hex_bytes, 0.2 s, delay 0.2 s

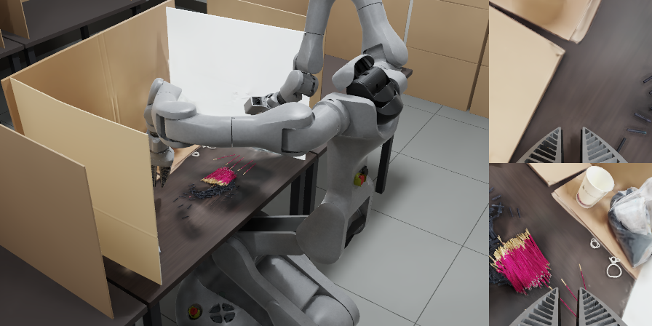R -7 1076 1732, -55 78 30, -14 -44 89, 18. L -292 1172 1591, -10 98 19, 99 11 -6, 18. Camera 1230, 0 56 83, 100 0 0

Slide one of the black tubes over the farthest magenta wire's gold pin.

7CE86C91C8AE73F7A9DA77D08598197B37B090DDA0
